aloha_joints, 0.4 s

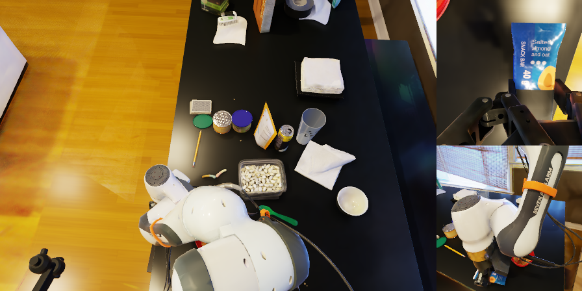R joints 18 36 23 -122 -27 153 36, 405 379 52, -3 1 -100, -42 91 2, 45. Camera 183 132 1138, 44 13 -89, 29 -96 0
[0.310, 0.633, 0.394, -2.135, -0.471, 2.666, 0.634, 0.51]

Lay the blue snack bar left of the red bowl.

[0.412, 0.500, 0.323, -2.373, -0.496, 2.814, 0.858, 0.51]
